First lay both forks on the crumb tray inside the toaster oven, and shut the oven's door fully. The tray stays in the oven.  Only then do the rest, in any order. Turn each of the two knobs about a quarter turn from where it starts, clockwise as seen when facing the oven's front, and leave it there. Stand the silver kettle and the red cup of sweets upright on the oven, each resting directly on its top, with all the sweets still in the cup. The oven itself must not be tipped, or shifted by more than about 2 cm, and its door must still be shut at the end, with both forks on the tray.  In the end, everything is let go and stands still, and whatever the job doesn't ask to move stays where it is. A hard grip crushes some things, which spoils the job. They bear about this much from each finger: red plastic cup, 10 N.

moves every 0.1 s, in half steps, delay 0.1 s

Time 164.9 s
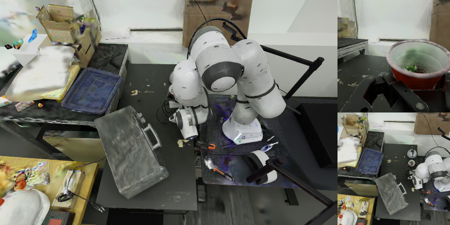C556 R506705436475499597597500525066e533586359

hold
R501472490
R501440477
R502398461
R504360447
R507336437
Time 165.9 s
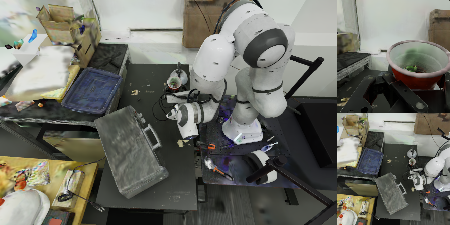C556 R503673423477497597597502523066e561565364

R491364401494490494500
R474392385495488494500
R461414375497486495500
R446444368499484496500
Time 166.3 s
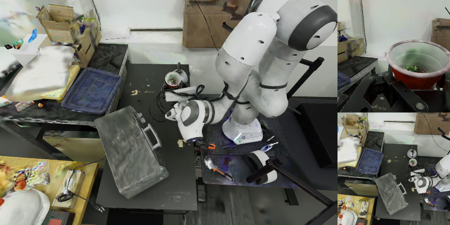C556 R500656407472499596596502528066e579559367

R433466364500486494500
R423484363502486494500
R417496362502486494500
R411506360504488495500
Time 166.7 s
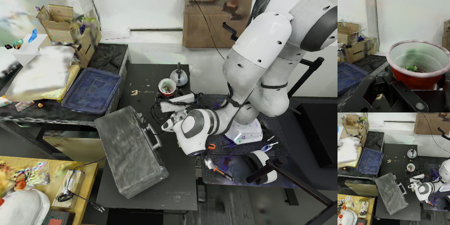C556 R490651387464501593593503536066e579559363

R412508358504488493500
R410510357506488494500
R410508355506488495500
R410506355506488495500
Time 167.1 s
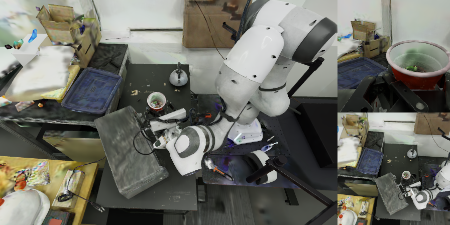C556 R478652366456501590590503543066e570563355

R409504353506488495500
R407502352506486495500
R405500352505486497500
R403500353507486498500
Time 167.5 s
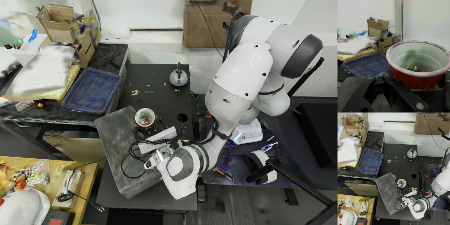C556 R467654346451502587587502549066e561569346

R403500351507486498500
R416516372505488497500
R428534392503490497500
R449554428500492494500
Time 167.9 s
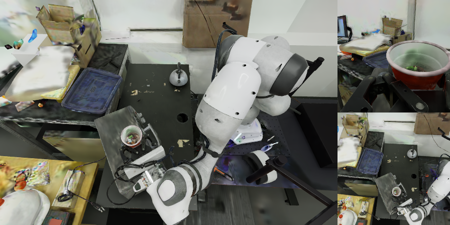C556 R456656328446503584584502554066e554577338

R463568455498494493500
R475564472498494493500
R481556480497494495500
R486546483495494496500
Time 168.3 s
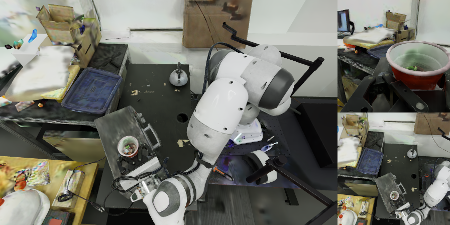C556 R454666324445505584584499555066e549583334

R490538484494494498500
R492532485496496501500
R494532486496496501500
R492526485496496501500
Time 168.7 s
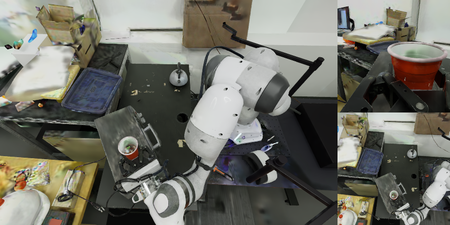C556 R455671324445505584584499555066e547585332

R492518485496496499500
R490512484496496499522
R490506484496496501522
R490504484496496501520
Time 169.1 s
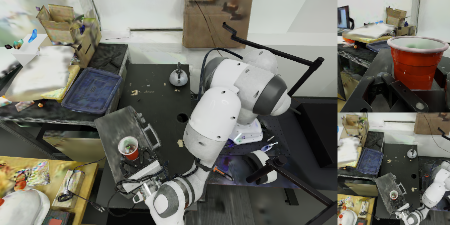C556 R455673324445505584584499555078e547586332

R490506484496496501511
R491506487496496499500
R495506490
R495502494
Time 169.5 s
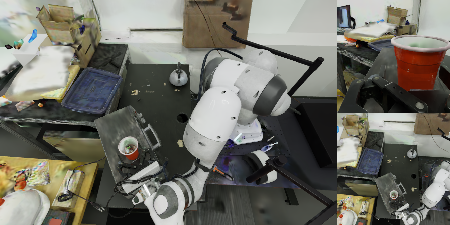C556 R454673322444507583583500556089e547586331

hold
hold
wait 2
R518488482
R539478462
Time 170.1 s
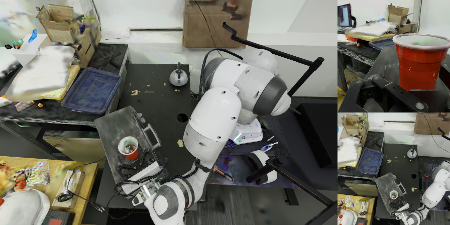C556 R454673322444507583583500556089e547586331

R547444456490500493500
R552408461479502485500
R544380493470510480466
R535368521461514478466
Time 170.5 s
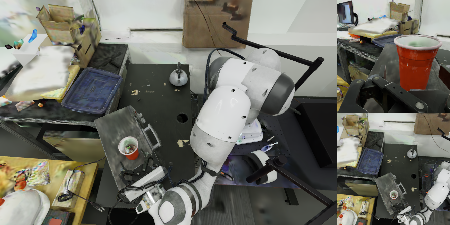C556 R459666314445515582583502556086e551581333

R538402574457536485469
R545440618456556493479
R556480647460572500488
R559506656463580505500
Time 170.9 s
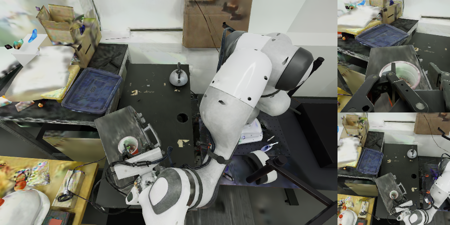C556 R464654326466537587594509533055e557572343

R563516657466588508500
R568512655467590511500
R571506649467592511500
R574500646467592511500
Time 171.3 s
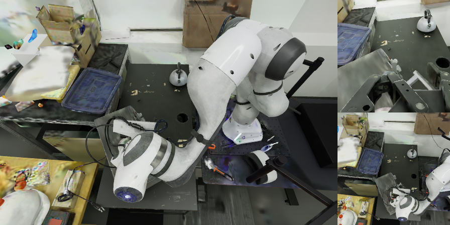C556 R471658350504553585598515486055e557569352

R575498644467592513500
R576500642469592513500
R576506642470592516500
R576516642471592518500
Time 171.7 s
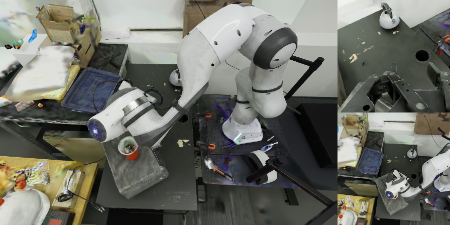C556 R479659374537567564578514439055e557567362

R576524640477592522500
R579528639480594525500
R577534637485594527500
R579536633489594528500
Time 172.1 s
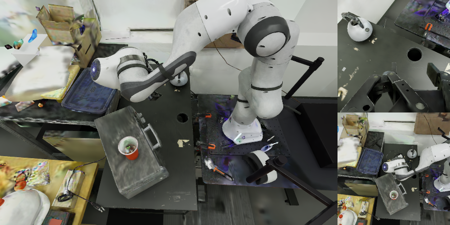C556 R486663398553578533538513408055e561564372

R577540630495592530500
R574544627499592531500
R573548623505592531500
R570552620509592532500
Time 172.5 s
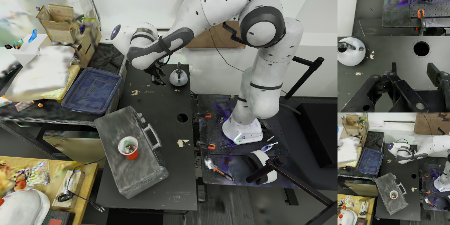C556 R495669423549587507489515402055e565563381

R567554617513592531500
R565556614516592530500
R564556614518592531500
R562558613518592531500
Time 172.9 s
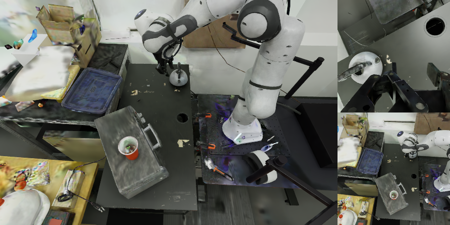C556 R502678446534594496443517420055e569563386

R560558612516592530500
R557560614516592530500
R554562617516592530500
R551566620517592528500
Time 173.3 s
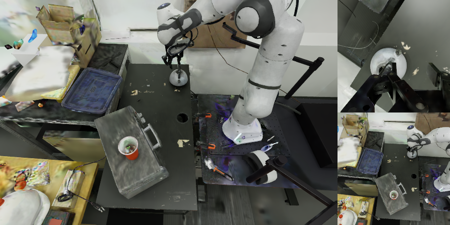C556 R510685468514599495410510458055e570563391

R544562601514580523500
R537556584511568518500
R523542542505542510500
R509528511501524504500
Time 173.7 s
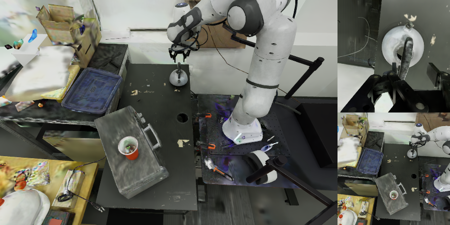C556 R517692485501600501400501493055e569565396

R501518490498510501500
R499510483496506501500
R500508481
R500508481
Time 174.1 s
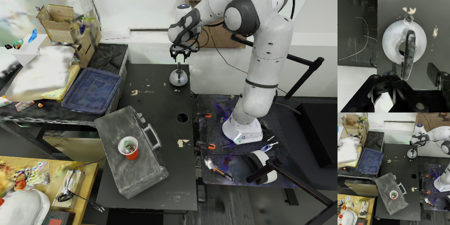C556 R517693486500600502400500498055e567566397

R501508484
R503508484
R505506489
R506502494
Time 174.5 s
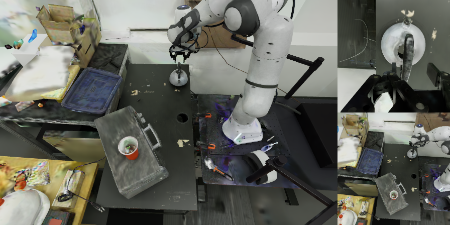C556 R516694484500600501400500498055e567566397

R505500497
hold
hold
hold
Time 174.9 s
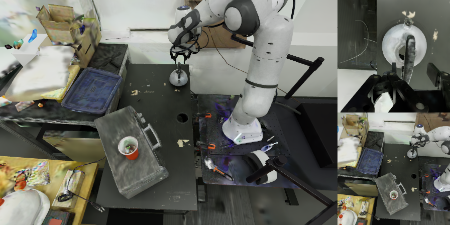C556 R517695484500600500400500499055e567566397

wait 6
R498516499
R496538499500502500500
R496556499
R499572504502502501500
R498576512
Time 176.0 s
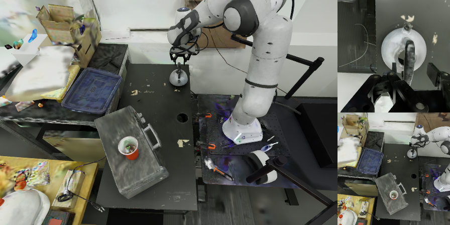C556 R516699481500600498400500501055e565567398

R501576517
R500556519506498500500
R500536519506498500500
R499520518506496500500
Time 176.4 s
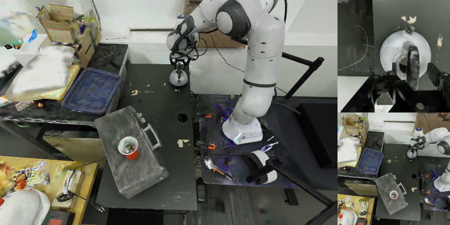C556 R517707481500600497400500502055e562569400

R497512518506496500500
R496510520506496500500
R496510520506496500500
R497510516506498500500
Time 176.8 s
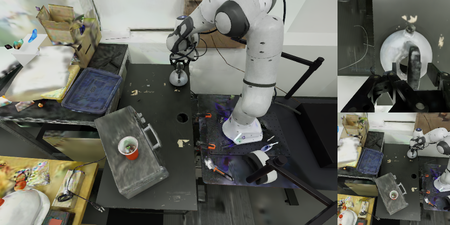C556 R517707482500600498400500501055e561570400

R498510512
R500506508
R499504504
hold
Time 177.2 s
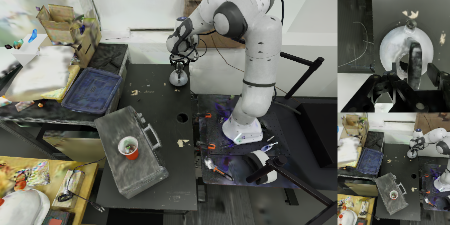C556 R517708483501600500400501501055e560570401

hold
hold
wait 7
R501498498500500500460
R501498498500500500460
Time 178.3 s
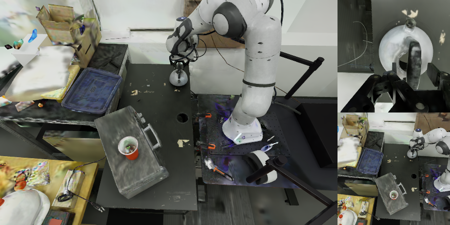C556 R516708484500600500400500501052e559571401

R502498499500500500460
R502498499500500500460
R502498499500500500466
R502498499500500500476
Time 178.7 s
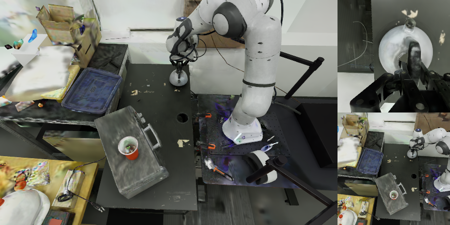C556 R516708483500600500400500501021e560570401

R502466499500500500479
R502432499500500500479
R490392478498492499479
R477362453498488499490
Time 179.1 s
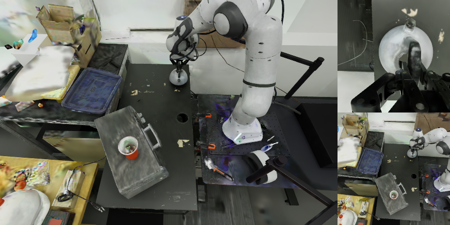C556 R516704484500600501400500499021e563568399

R459362416496480501490
R446374389498472501490
R443392372498468499490
R443406363499466498490
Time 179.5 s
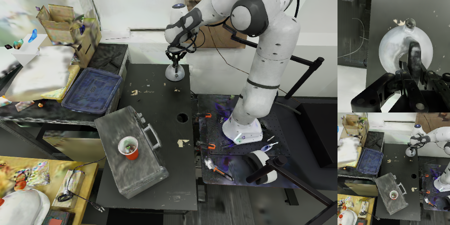C556 R506686473499600501401499484021e573563392

R445410364499466498490
R448410369499466496490
R450408376501466496490
R451408378501466496490
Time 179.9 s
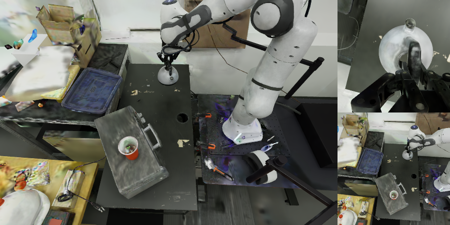C556 R495674452498600499407498464021e582559385

R450408382503466497490
R448406384503464497490
R445408387504462495490
R442410390504458495490
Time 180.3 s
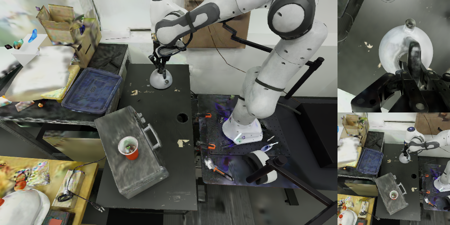C556 R485662433498600498415497447021e587558381

R438418389504452495490
R435426390506448495490
R432438387504444495490
R428444386504440495490
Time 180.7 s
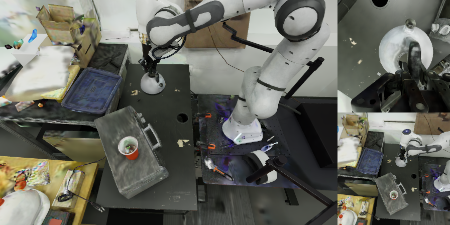C556 R474651413498600499432498426021e587558379

R427456390504438495490
R424466393502436494490
R425478397502436494490
R424486401502436494490
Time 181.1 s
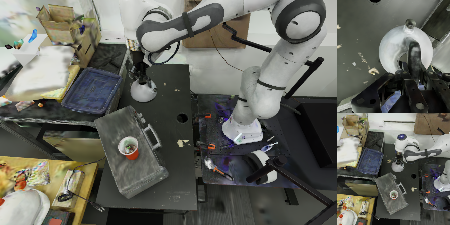C556 R464646395497600500460499408021e582558377

R425490404502436494490
R427494404502436494490
R426494406502434494490
R426496406502434494490
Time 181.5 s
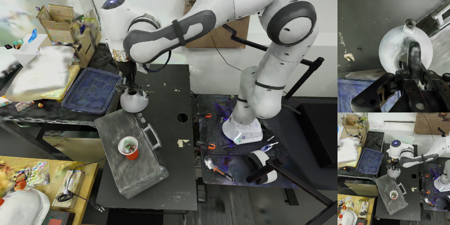C556 R454646379498600500493500400021e574560374

R426496406502436494490
R426496406502436494490
R426496406502436494490
R424496406501436496490
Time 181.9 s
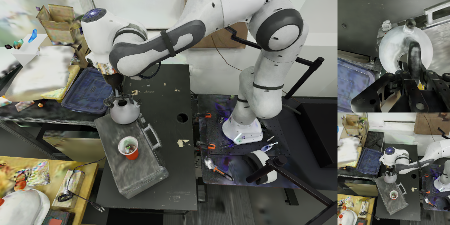C556 R445646363498600500527500404021e565563371

R438516429501452496490
R453536454501466496490
R472544481502482494490
R480542498501490496490
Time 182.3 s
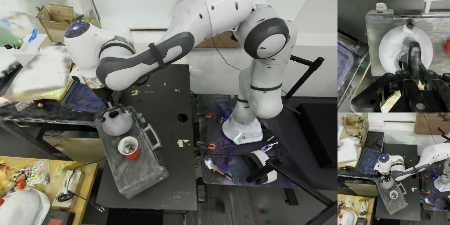C556 R439651353500600500547500412021e557566369

R480532504
R482524505
R482514505
R486506506
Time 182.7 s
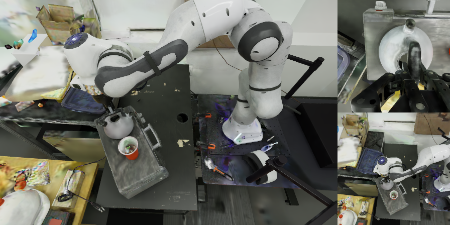C556 R438656353502600500549499413021e554567368

R488502505
R488502505
R488502505501500502540
R488502505501500502540
